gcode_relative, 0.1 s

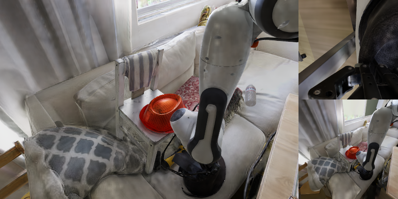R 283 144 93, -52 -9 -85, 84 -25 -49, 9. Camera 263 537 842, 49 -54 -68, -78 -63 -6

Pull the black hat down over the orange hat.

G91 G1 X-0.2 Y-0.3 Z15.4 A0.1 B-0.1 C0.0 S0.0
